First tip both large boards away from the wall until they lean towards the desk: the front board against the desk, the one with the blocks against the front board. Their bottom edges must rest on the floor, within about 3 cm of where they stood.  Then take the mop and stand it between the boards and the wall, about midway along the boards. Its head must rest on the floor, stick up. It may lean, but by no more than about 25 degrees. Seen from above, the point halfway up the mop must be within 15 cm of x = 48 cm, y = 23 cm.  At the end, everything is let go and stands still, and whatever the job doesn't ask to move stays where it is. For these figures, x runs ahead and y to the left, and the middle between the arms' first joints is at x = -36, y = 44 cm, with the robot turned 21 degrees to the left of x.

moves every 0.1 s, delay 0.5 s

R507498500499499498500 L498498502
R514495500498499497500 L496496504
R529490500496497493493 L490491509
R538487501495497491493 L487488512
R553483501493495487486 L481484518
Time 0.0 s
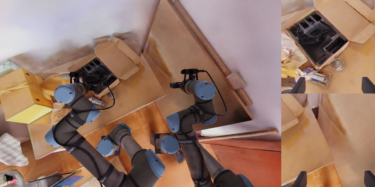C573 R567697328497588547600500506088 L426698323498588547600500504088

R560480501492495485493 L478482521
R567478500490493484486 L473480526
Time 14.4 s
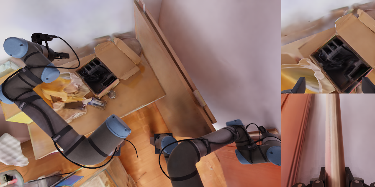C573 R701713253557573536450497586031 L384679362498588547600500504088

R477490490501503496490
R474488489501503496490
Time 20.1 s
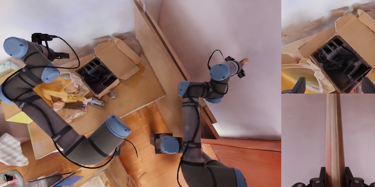C573 R648671352574553541452499588031 L384679362498588547600500504088

R470509567
R472513563
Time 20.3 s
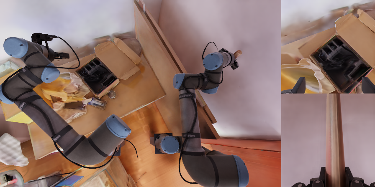C573 R642671365574553541452499588031 L384679362498588547600500504088

R478521553
R482526546
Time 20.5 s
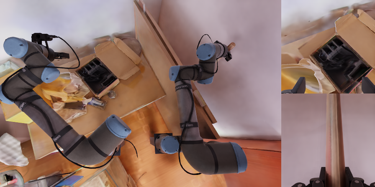C573 R638671375574553541452499588031 L384679362498588547600500504088

R488534535
R491538528
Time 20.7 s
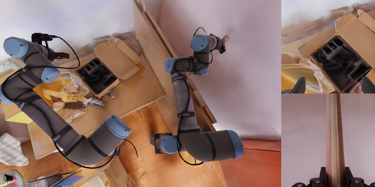C573 R632672387574553541452499588031 L384679362498588547600500504088

R497540518
R500541512
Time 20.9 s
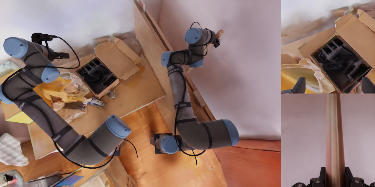C573 R627674398574553541452499588031 L384679362498588547600500504088

R501536505
R502532502
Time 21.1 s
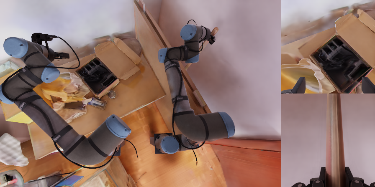C573 R623680408574553541452499588031 L384679362498588547600500504088

R501523500
R501518500
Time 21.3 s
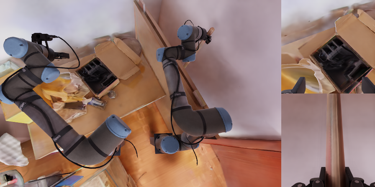C573 R622687412574553541452499588031 L384679362498588547600500504088

R501511499499500500517
R501507500499500500517
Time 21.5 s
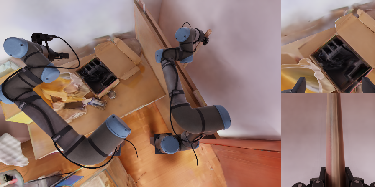C573 R622692413574553541452499588031 L384679362498588547600500504088

R501504500499500500517
R501503500499500500510
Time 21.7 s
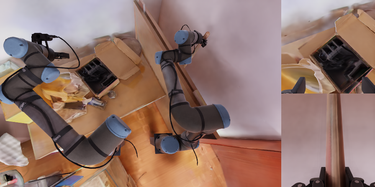C573 R623697413574553541452499588031 L384679362498588547600500504088

R501504499
R501504499
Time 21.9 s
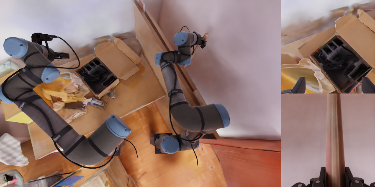C573 R623699413574553541452499588031 L384679362498588547600500504088

R501504499
R500502500
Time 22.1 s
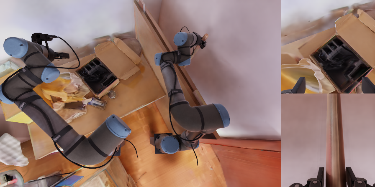C573 R623699413574553541452499588048 L384679362498588547600500504088

hold
hold
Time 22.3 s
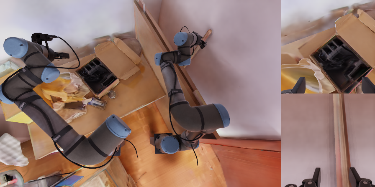C573 R623699413574553541452499588048 L384679362498588547600500504088

hold
R495496497
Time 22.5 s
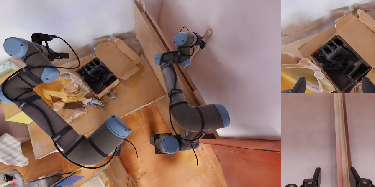C573 R623700413574553541452499588047 L384679362498588547600500504088

R489492495
R479484488501499500508
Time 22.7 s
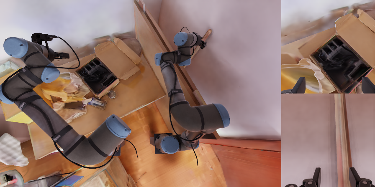C573 R623700413574553541452500588047 L384679362498588547600500504088

R472478484501500500508
R467474480500500500525
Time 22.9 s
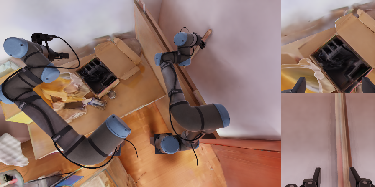C573 R623700413574553541452500588047 L384679362498588547600500504088

R465473480500500500518
R470475483500500500528
R474478485501500500516
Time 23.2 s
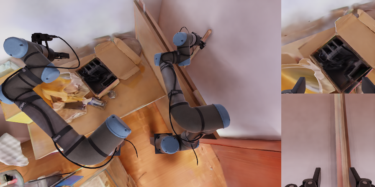C573 R620698412574553541452500588048 L384679362498588547600500504088

R483485490500500500515
R487489492501500500505
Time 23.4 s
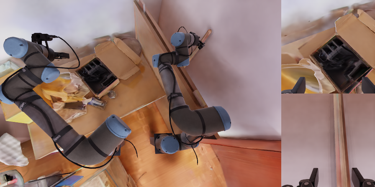C573 R615695409574553541452499588055 L384679362498588547600500504088

R494494496
R497496498
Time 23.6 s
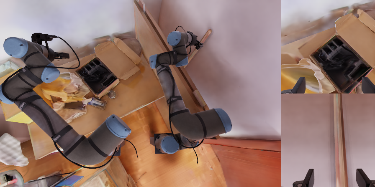C573 R608690405574554541452499588073 L384679362498588547600500504088

R500497499
R500498499
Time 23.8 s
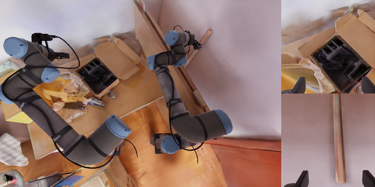C573 R605687403574554541452500588083 L384679362498588547600500504088

R500498499
R500498499
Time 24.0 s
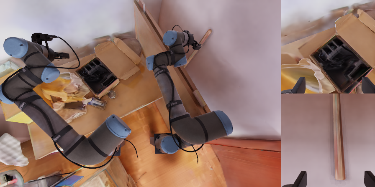C573 R603686402574554541452499588088 L384679362498588547600500504088

hold
hold
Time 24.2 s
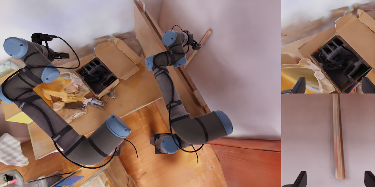C573 R603686402574553541452499588088 L384679362498588547600500504088

hold
hold
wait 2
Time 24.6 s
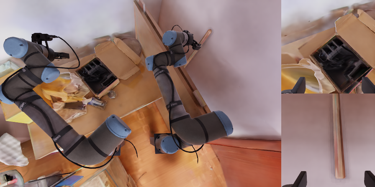C573 R603685402574553541452499588088 L384679362498588547600500504088

hold
hold
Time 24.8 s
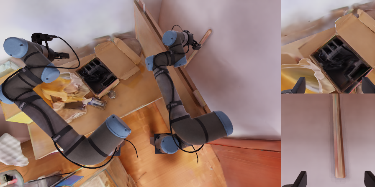C573 R603685402574553541452499588088 L384679362498588547600500504088

hold
hold
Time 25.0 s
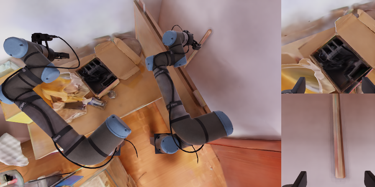C573 R603685402574553541452499588088 L384679362498588547600500504088

hold
hold
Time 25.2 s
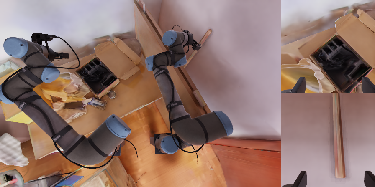C573 R603685402574553541452499588088 L384679362498588547600500504088

hold
hold
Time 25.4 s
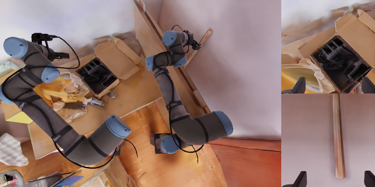C573 R602685402574553541452499588088 L384679362498588547600500504088

done
